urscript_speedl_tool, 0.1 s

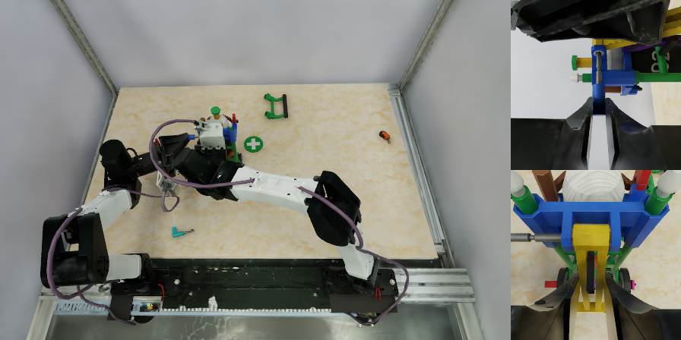R -139 759 489, 0 38 93, 100 1 0, 24. L -222 711 503, 93 1 36, -1 100 0, 14. Camera 946, -3 87 49, 100 4 0

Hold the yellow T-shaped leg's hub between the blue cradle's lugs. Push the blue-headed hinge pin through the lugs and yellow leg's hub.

speedl(in_tool([0.000, 0.000, 0.000, 0.00, 0.00, 0.00]), a=5) # right
rq_move(224) # right
speedl(in_tool([0.000, 0.000, 0.000, 0.00, 0.00, 0.00]), a=5) # left
rq_move(254) # left
